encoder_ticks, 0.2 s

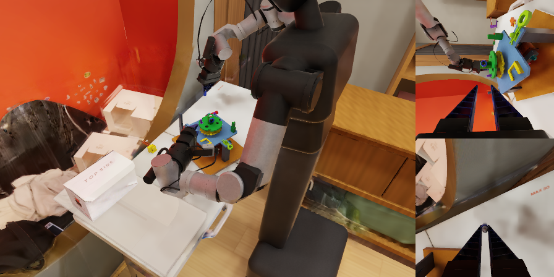R joints -80 -51 93 -75 -75 46 -13, 506 -228 96, 36 -2 -93, -39 -91 -13, 15. L joints -5 35 -2 -80 121 78 -78, 317 131 188, 17 -98 -12, -6 11 -99, 33. Camera -172 843 942, 38 -62 -68, -85 -53 0
1136,1462,3104,1194,1199,2575,1903,15,1992,2442,2024,1142,3429,2941,1159,33

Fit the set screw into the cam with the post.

1104,1417,3030,1162,1026,2653,1915,0,1996,2442,2028,1131,3433,2936,1153,32
